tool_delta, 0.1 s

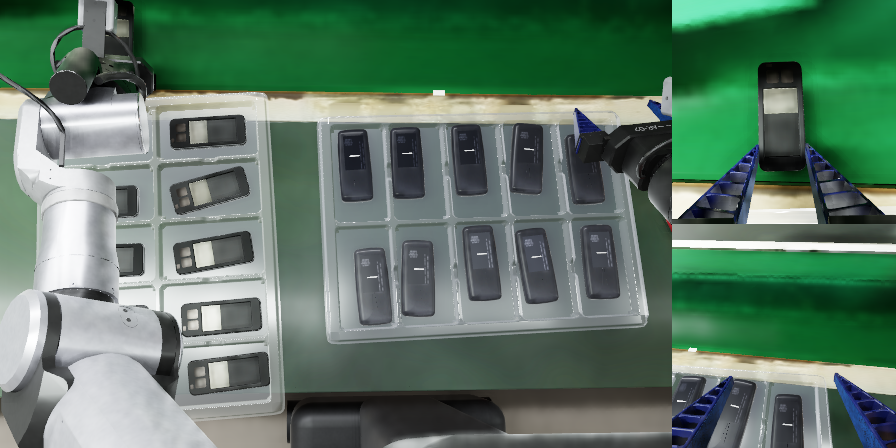R 416 738 299, -12 59 80, 99 1 14, 103. L -275 837 397, -14 73 67, 98 17 2, 47. Camera 862, 6 98 19, 100 -6 0

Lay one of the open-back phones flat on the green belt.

L498502508500500500496
